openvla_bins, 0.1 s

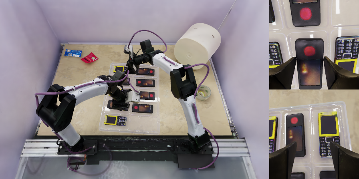R -52 -139 965, -89 19 42, 10 -81 58, 66. L -72 90 876, 43 51 74, -12 85 -51, 55. Camera 859, 1 -48 -88

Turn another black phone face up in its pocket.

132 137 111 114 119 140 255 129 123 119 119 136 115 122
